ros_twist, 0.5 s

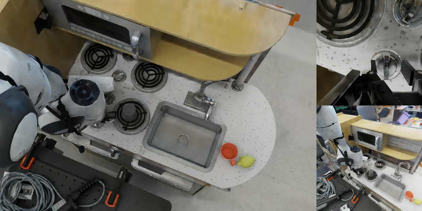R 499 68 25, 7 14 -99, 40 -91 -10, 44. Camera 286 -261 1081, 31 14 -94, 42 -91 0

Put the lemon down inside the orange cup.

twist: {linear: {x: 0.000, y: 0.000, z: 0.017}, angular: {x: 0.00, y: 0.00, z: 0.00}}
gripper: {position: 0.044}
